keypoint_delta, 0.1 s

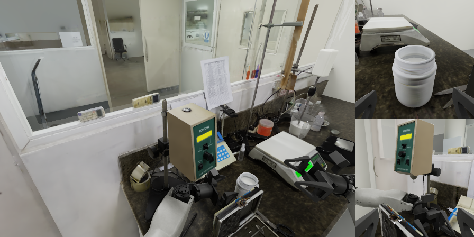R 365 416 407, -97 -21 16, 16 0 99, 89. L 212 593 507, 95 9 30, 30 0 -95, 89. Base. Camera 689, 0 48 88, 100 0 0

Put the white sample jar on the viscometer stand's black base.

R500500500 L503498507499499500506500492 B500500500
